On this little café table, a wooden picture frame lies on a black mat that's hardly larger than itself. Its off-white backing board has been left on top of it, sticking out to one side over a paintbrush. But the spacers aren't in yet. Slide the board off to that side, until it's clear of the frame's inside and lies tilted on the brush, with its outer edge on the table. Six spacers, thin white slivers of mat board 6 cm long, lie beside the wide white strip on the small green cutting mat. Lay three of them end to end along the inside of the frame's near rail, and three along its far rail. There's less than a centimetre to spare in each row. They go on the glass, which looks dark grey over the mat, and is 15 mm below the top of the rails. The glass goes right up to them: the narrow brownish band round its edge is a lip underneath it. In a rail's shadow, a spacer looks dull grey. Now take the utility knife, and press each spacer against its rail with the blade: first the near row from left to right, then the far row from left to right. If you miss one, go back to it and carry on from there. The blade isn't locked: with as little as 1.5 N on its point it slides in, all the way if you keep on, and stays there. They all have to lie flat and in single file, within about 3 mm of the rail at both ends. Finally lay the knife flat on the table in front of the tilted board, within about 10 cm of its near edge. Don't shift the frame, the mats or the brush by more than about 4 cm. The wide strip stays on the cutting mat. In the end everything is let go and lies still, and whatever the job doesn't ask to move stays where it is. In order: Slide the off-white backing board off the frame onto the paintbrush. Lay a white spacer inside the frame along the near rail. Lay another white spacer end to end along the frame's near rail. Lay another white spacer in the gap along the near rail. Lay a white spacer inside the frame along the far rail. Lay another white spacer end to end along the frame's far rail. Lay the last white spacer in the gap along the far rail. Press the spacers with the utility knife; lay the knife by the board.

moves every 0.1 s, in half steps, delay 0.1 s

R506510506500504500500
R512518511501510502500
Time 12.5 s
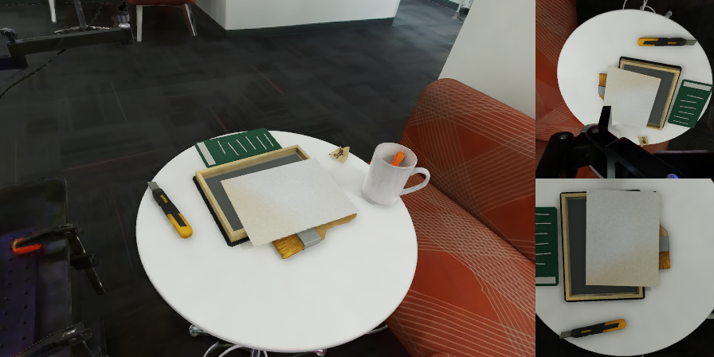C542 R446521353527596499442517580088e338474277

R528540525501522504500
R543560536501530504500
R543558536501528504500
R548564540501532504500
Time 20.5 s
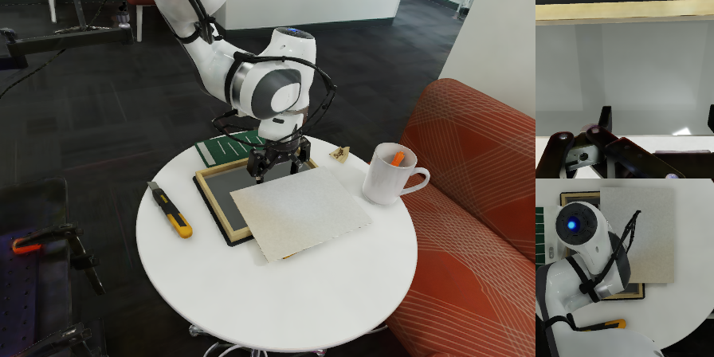C542 R519637393502600500589499546089e449498333

R517492434502494503500
R509490441502494503500
R505490449502494503500
R503492450502494503500
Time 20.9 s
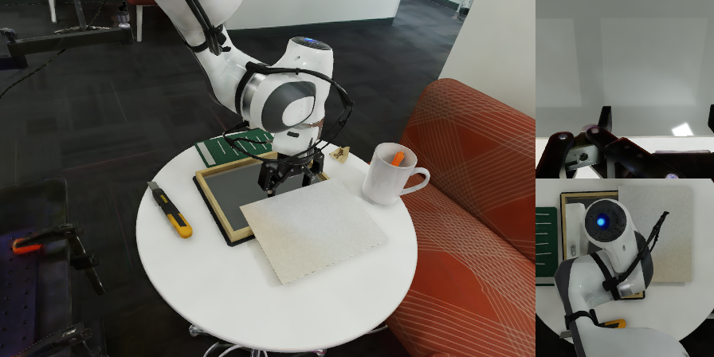C542 R524637385502600500588498547089e451498329

R498492456502494503500
R497492459502494503500
R495492463502496503500
R493492464502496503500
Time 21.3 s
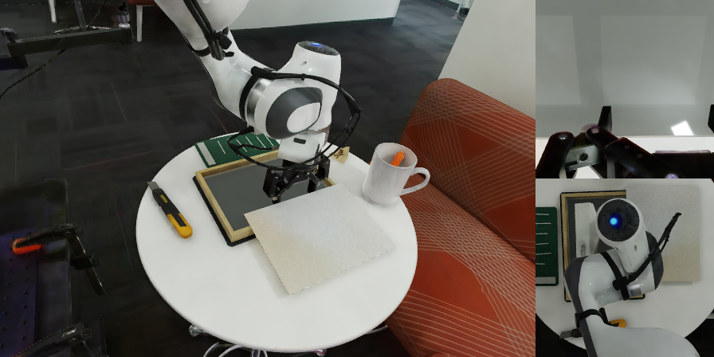C542 R526637381502600499588498547089e451498327

R491492468503496505500
R489492469503494505500
R491492468503494505500
R491492468503496505500
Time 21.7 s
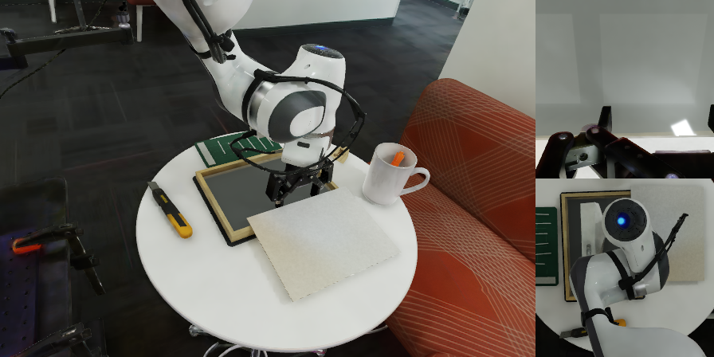C542 R528637378502600499588498547089e452498326

R489492472503496505500
R486492478503496505500
R483492482503496505500
R481492486503496505500
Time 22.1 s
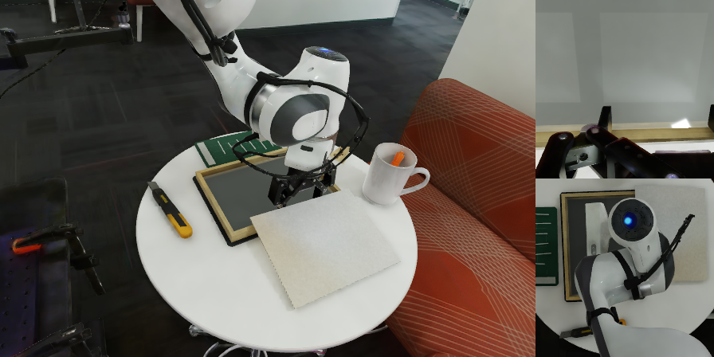C542 R529637376502600499588498547089e452498325

R481492486503496505500
R481492486503496505500
R482490488
R486490493
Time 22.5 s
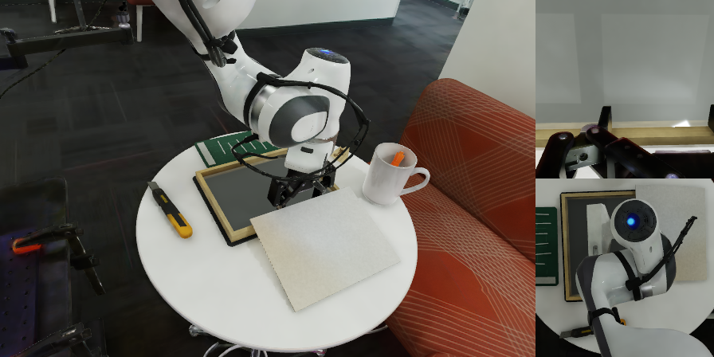C542 R528637375501600500588499548089e452497324

R489490498
R495492503
R499494506
R502496506
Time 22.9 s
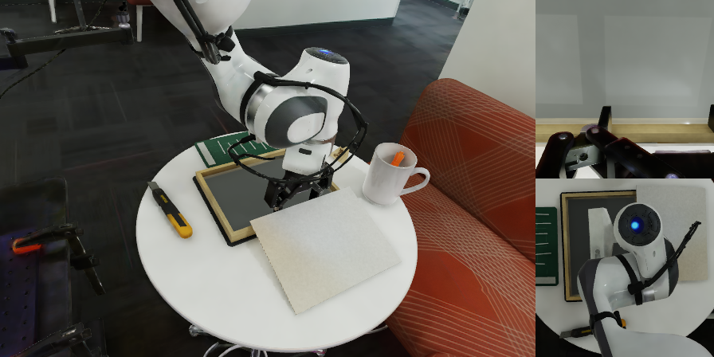C542 R526636374500600500587500549089e451496324

R503500505
hold
hold
hold
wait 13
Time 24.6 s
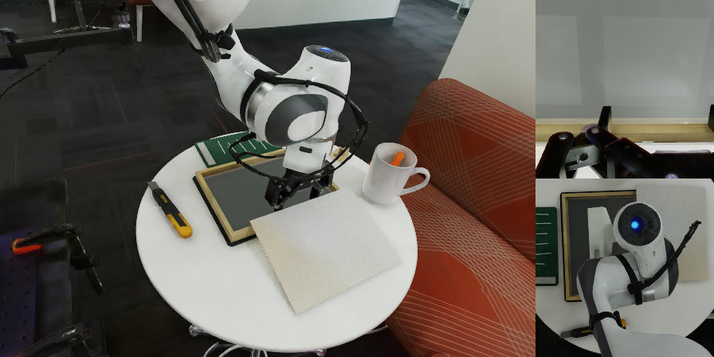C542 R526636374500600501587499549089e451495323

hold
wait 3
R497488499
R497478499
R496470501
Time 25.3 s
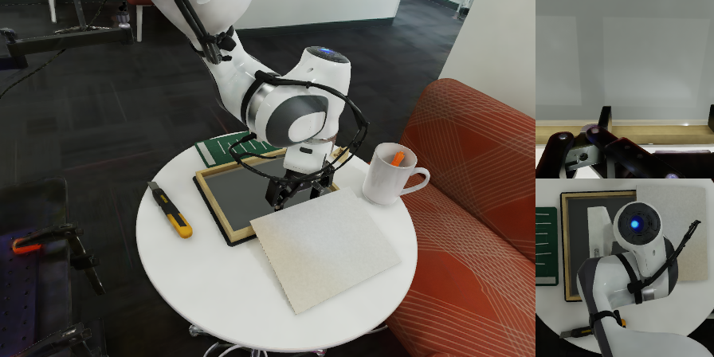C542 R527636375500600501587499549089e451496323

R494462499
R492464496
R491468489
R490478485
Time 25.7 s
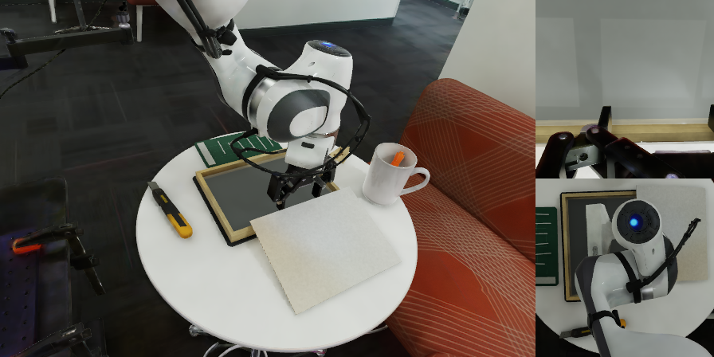C542 R528634376501600502588498548089e451495323

R491486482
R491492479
R492496477
R494496476
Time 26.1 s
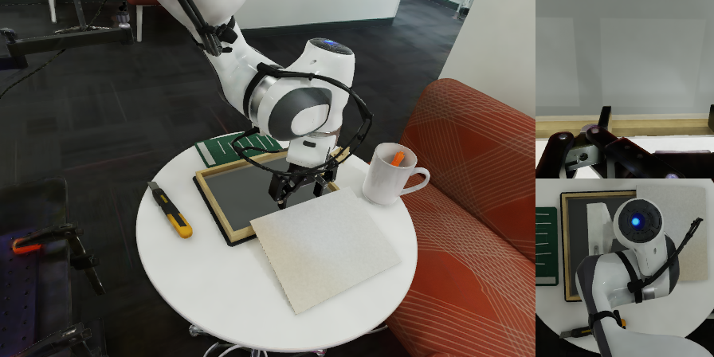C542 R528633375501600502588498548089e451495323

R495498474
R497498473
R496496472
R495496477
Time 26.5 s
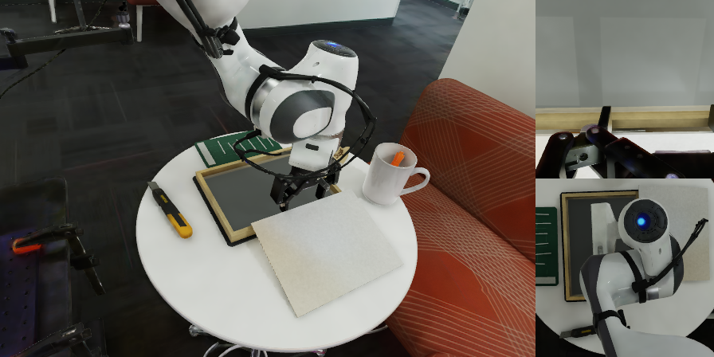C542 R529633373501600502588498548089e451495322

R491498482
R488498486
R488498489
R488498489
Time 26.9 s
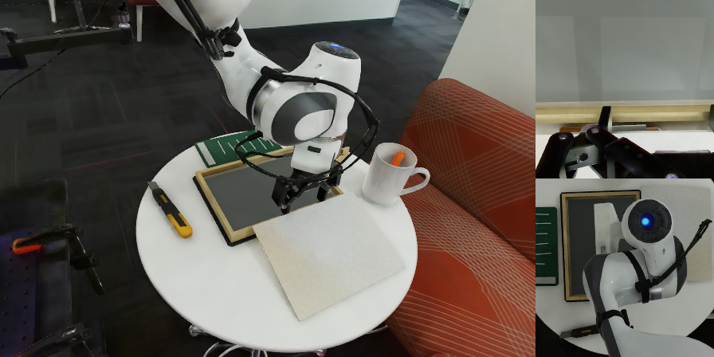C542 R530633372501600502588498548089e451495322

R488498489
R491496489
R492494491
R495494492
R496492493
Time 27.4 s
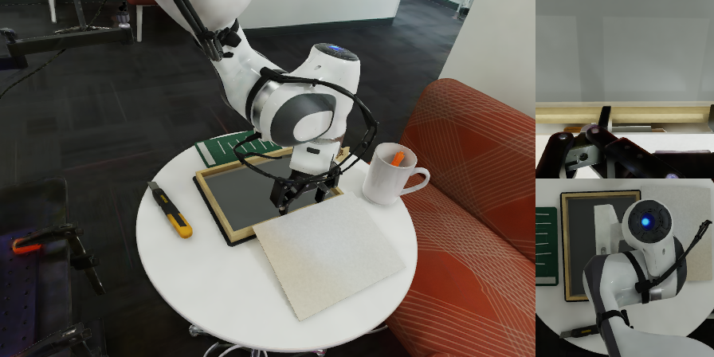C542 R529634372500600502587499548089e451495322

R497492495
R498492497
R499494498
hold
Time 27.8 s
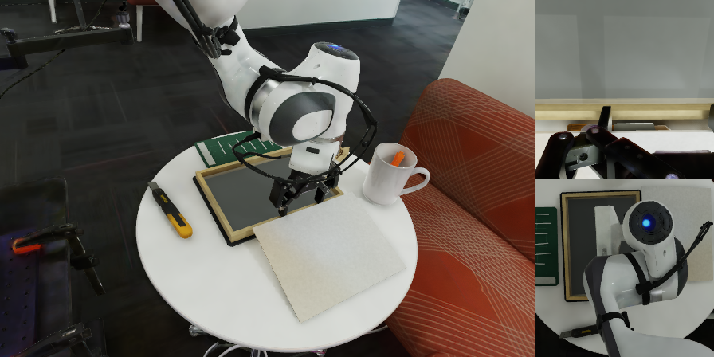C542 R528633371500600501587500549089e451494321

hold
hold
hold
hold
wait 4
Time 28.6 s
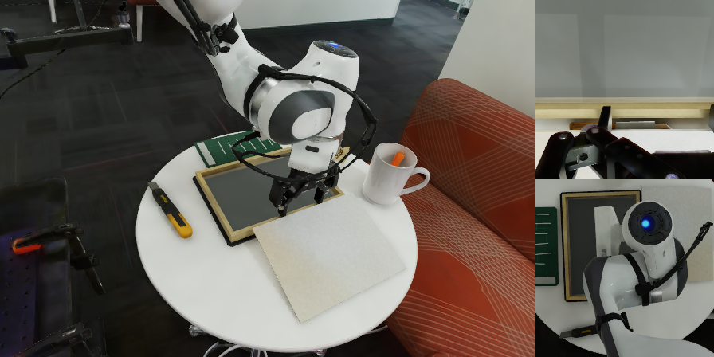C542 R528632371500600501587500549089e450493322

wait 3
R497488509
R491474515
R473464535500502500460
R453458552500502500460
R449464550500504500460
R438474555498506501460
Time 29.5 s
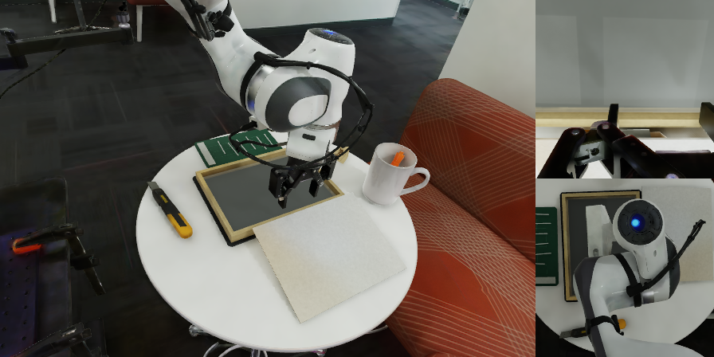C542 R526629376500600501587499550072e448491324

R435482557498506501460
R431488559498506501460
R430492565500508500469
R429492566500508500478
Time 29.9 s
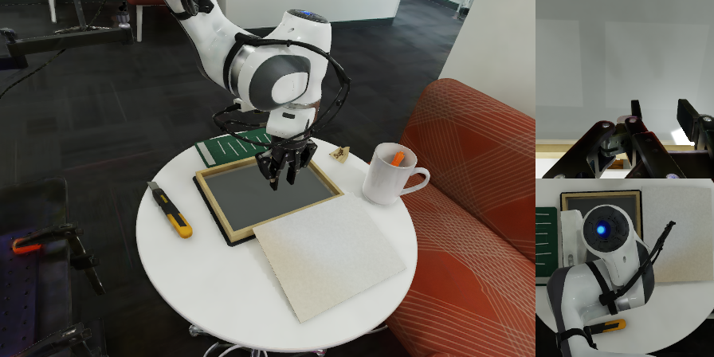C542 R516626387500600501587500549031e444488328

R433492566499508498487
R434492567501508497500
R436490566501508497500
R437492565501508497500
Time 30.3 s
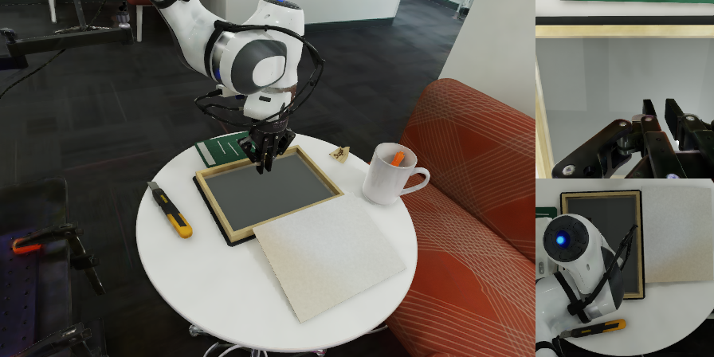C542 R506626397500600500587500549017e441487333

R439492564501508497500
R439492567502508499500
R440492566502508499500
R439492567501508497500
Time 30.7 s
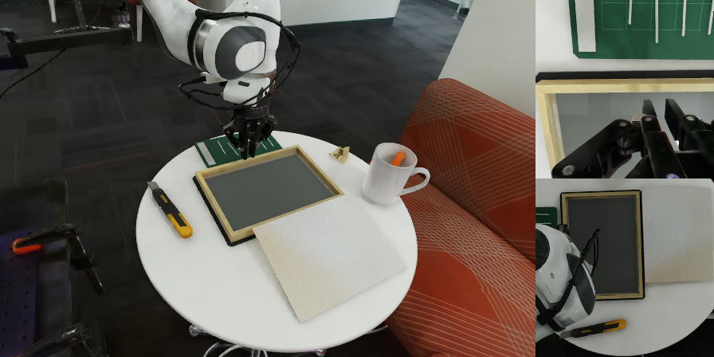C542 R496625409500600500588500548017e436486338

R439492567501508497500
R442492565501508497500
R463494546499508498500
R472500538499508498500
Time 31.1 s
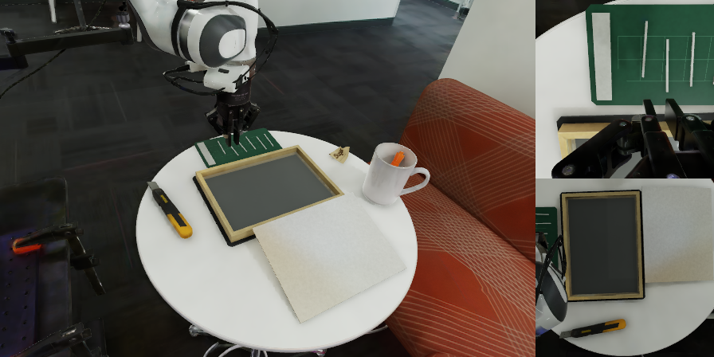C542 R486624419500600501588500547017e433486342

R479506533499508498500
R481510534499506498500
R483514533500506500500
R488516532500506500500
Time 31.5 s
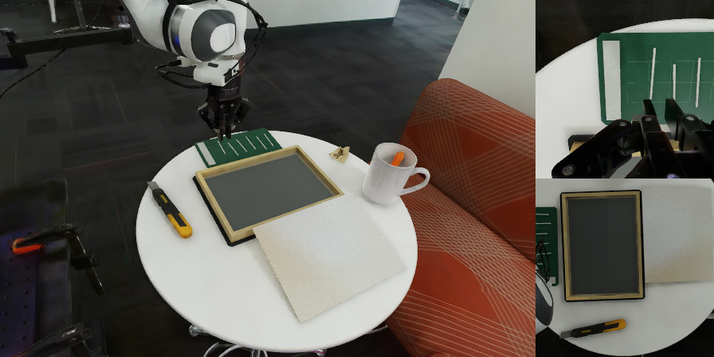C542 R481624423500600500589500546017e431486345

R495516525500506500500
R502522521500506500500
R505526516500506500500
R507530514500506500500
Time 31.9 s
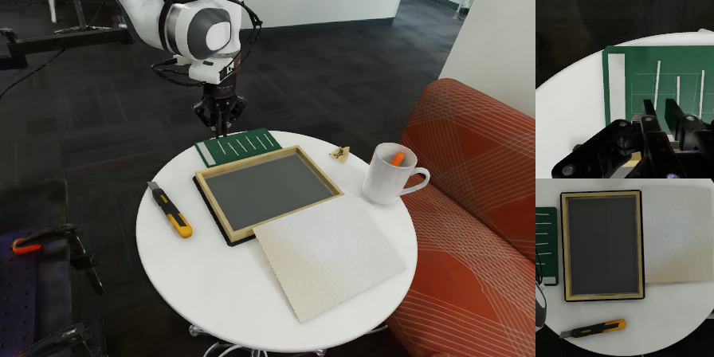C542 R479625424500600500589500546017e431487346

R508534516502506499500
R507534517502506499500
R508528519502506499500
R509522521503506498500
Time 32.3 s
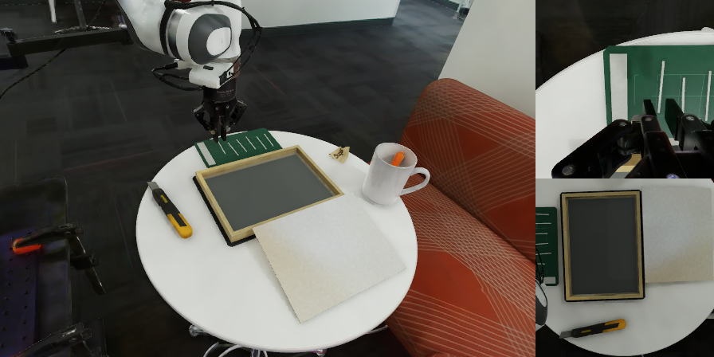C542 R479628423499600499589501546017e431488347

R510516519503506498500
R510514519503506498500
R510514519503506498500
R509514518503506498500
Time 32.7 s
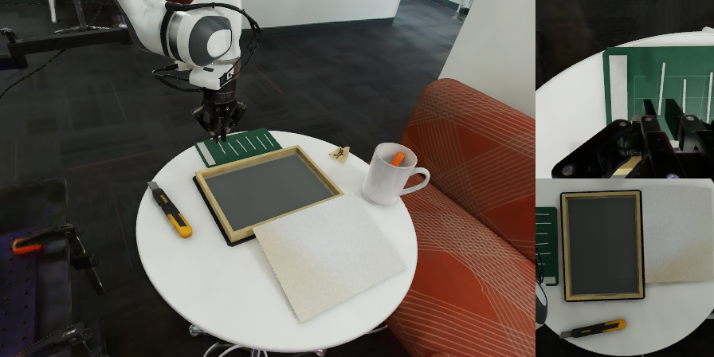C542 R479628424499600499589501545017e432489347

R508514516
R506512513
R505506508
R504502502
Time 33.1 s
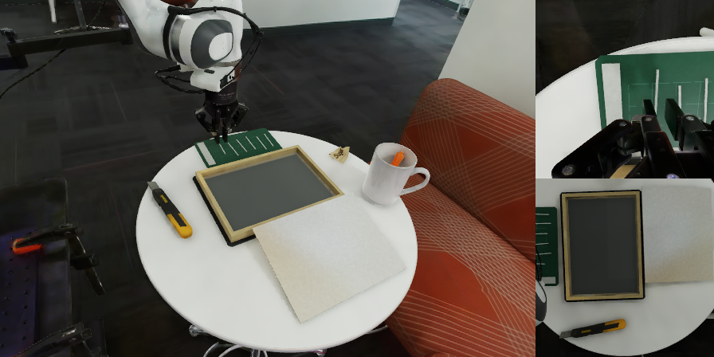C542 R480630426499600500590500543017e432490348

hold
R501496497
R501496497
R501496497
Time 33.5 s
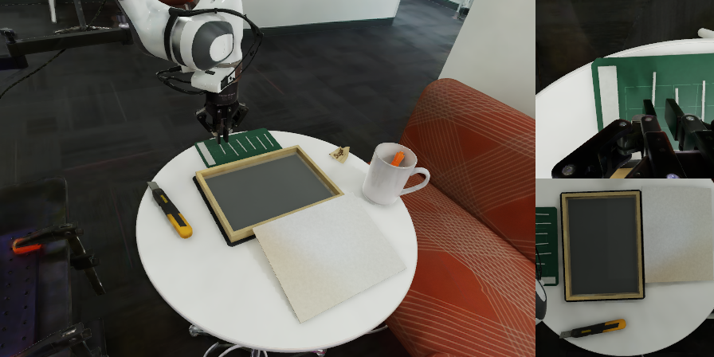C542 R480630426500600501590500543017e433491348

R499496498
R498496497
R498496497
R498496497
R498496497
R498496497
R498496497
R498496497
R498496497
R498498497
R498498497
R498500497
